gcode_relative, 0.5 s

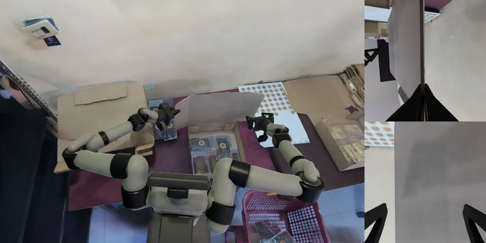R 480 -371 265, 83 29 -48, -32 95 3, 89. L 453 40 310, 55 -76 -34, 82 58 1, 3. Camera -181 -17 1263, 51 3 -86, 7 -100 1

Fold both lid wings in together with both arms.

T1 G91 G1 X9.9 Y-8.1 Z22.8 A1.9 B-8.0 C1.1 S89.8
T2 G91 G1 X0.0 Y0.0 Z0.0 A0.0 B0.0 C0.0 S0.0
